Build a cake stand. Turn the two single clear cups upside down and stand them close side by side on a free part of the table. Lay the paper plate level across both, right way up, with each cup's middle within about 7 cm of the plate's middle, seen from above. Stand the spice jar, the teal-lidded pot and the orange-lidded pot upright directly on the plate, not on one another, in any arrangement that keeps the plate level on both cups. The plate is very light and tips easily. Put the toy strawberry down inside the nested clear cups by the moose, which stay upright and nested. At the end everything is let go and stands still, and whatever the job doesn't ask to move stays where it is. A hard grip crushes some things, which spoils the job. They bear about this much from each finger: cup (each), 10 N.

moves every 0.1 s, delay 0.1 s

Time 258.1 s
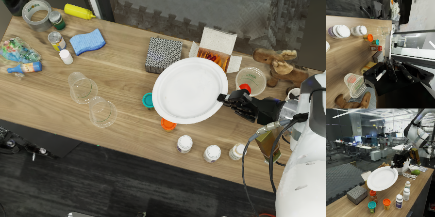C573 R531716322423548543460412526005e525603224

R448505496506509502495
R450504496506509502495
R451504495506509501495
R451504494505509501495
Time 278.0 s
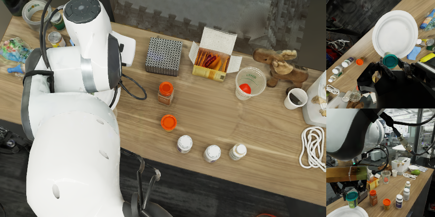C573 R455723341496600502442496581051e476606233

R468498517498502496490
R466498517498502496490
R465498517498502496490
R460498518498502496490
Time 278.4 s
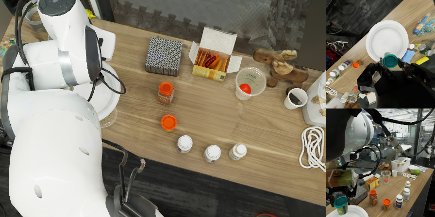C573 R444721343496600502442496581051e472609235

R456503519498502496490
R455509519498502496490
R469512517498502495490
R481520514498502495490
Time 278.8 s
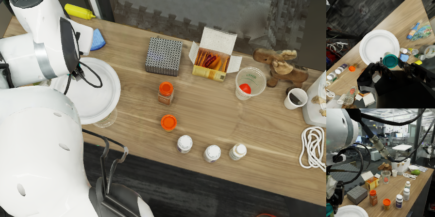C573 R431721346496600502441496581051e468613238

R491526512498503496490
R498529510498503496490
R499529509499503497490
R499524509499502497490
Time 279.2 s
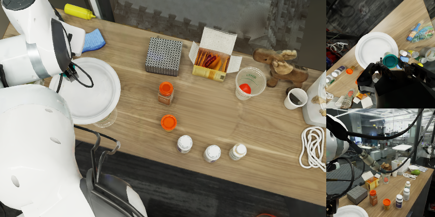C573 R429727346498600500442499581051e465617240

R499519510500502498490
R498516511
R498514511
R498513510
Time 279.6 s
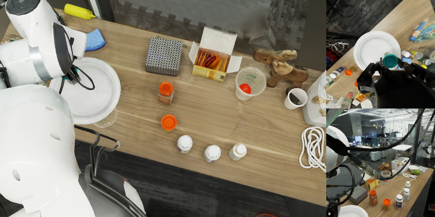C573 R429731347499600499442500581051e464619242

R498512510
R498512510
R497512510
R497513510
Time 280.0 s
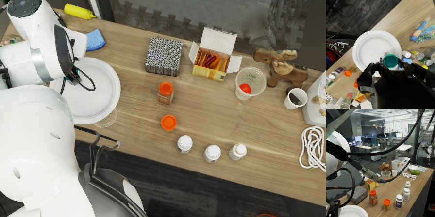C573 R429733347499600500442500581051e464620242

R497513509
R497513509
R497511509
R497509509
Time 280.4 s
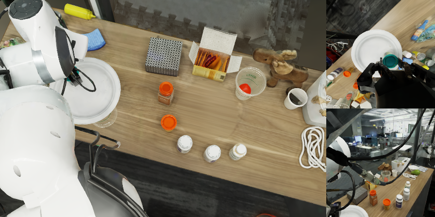C573 R429735347499600500441500581051e464621243

R497507509
R497506509
R497505508
R499504506
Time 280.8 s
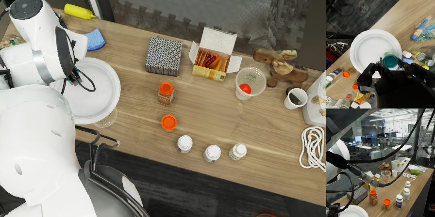C573 R428736348499600500443499582051e464623244

R500503503
hold
R502499499
R502498498
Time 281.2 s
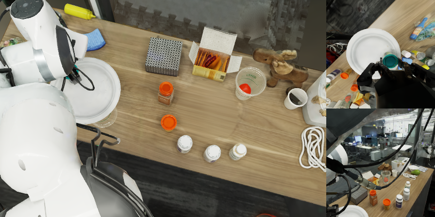C573 R428738350499600501443499582051e464624245

R501498497
R501498497
R501498497
R501498497
R501498497
R501498497
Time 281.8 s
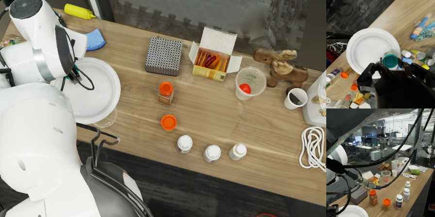C573 R428737350499600500443499582051e463624245

R501498498
R501498498
R501498498
R501498499
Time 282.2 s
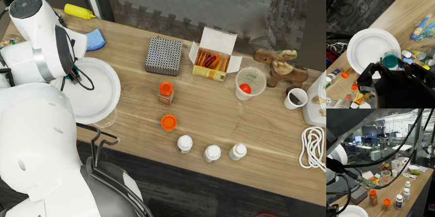C573 R428737349499600500443500582051e464624245

hold
hold
hold
hold
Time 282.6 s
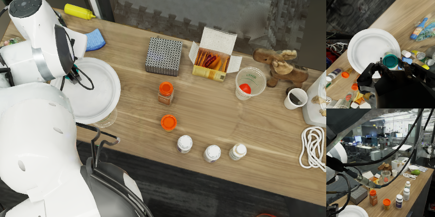C573 R428737349499600500443500582051e464624245

hold
R501501499500500500519
R501501499500500500519
R501501499500500500519
R500501499500500500513
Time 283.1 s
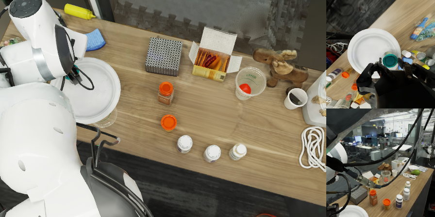C573 R428737349499600500443500582065e464624245

R500501499500500500505
hold
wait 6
R504478498501498500504
R509457496501497500500
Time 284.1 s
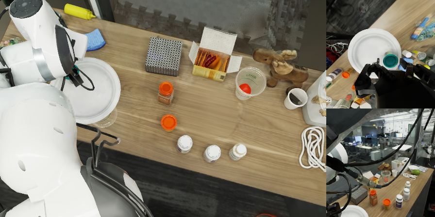C573 R429737349499600500443500582070e464622244

R523460490500492500500
R536472483499488499500
R546490477499484499500
R540501480499487499500
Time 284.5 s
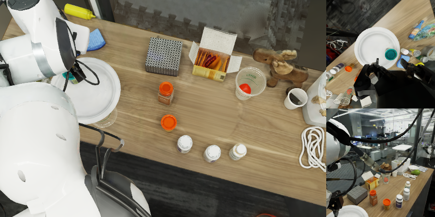C573 R435726347500600500437500577074e467616240

R539509481500487500500
R538512483501486500500
R541513482501484501500
R533510486502486501500
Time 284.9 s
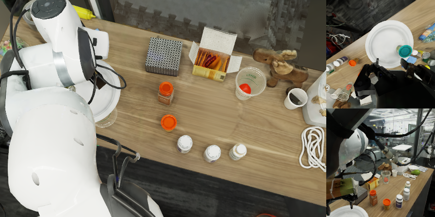C573 R447730341500600499428501569074e472611237

R534509486502486501500
R535508486502485501500
R539510484502484501500
R532508488502487501500
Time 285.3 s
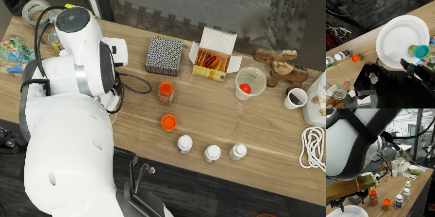C573 R458733336500600498419501559074e476607235

R533508488502486501500
R534508488502485501500
R538510486502484501500
R531507489502487501500
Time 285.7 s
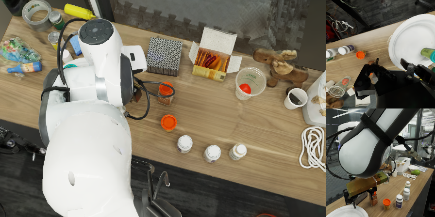C573 R469737331500600498413501548074e480605234

R533508489502486501500
R534508489502485501500
R538509488502484501500
R531507491502487501500
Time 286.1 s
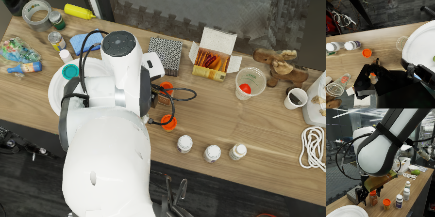C573 R479740326500600497407501537074e484603233

R533508491503487501500
R533508491503486501500
R534509491503485501500
R531507492502487501500
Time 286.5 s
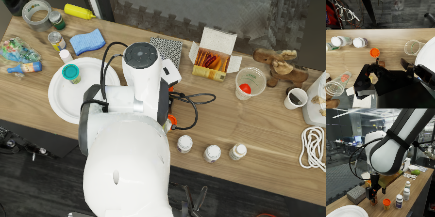C573 R489743321500600498403500525074e488602232

R526508495502489500500
R519508498503491500500
R514508501503492500500
R511508502503493501500
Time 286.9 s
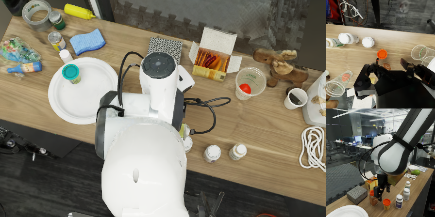C573 R496746318500600497401500517074e491602232

R510507504503494501500
R511507505503495500500
R510507506502496500500
R510507506502496500500
